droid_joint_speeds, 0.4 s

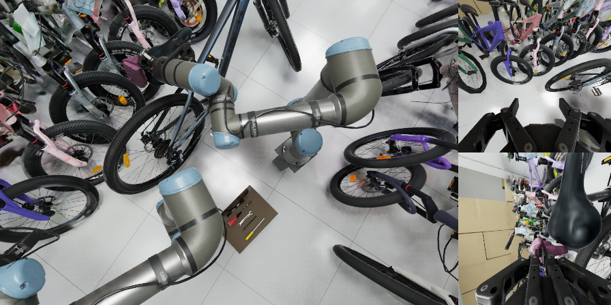R joints -31 -87 -99 -28 56 111, 555 36 883, 83 28 -48, -45 -15 -88, 11. L joints -10 -70 -86 -107 64 78, 310 628 870, 47 0 -88, -1 -100 0, 88. Camera 31 91 1579, 15 -12 -98, -63 -78 0

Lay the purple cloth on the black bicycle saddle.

[-0.09, 0.04, -0.08, 0.03, 0.06, -0.02, 1.00, 0.00, 0.00, 0.00, 0.00, 0.00, 0.00, 0.00]
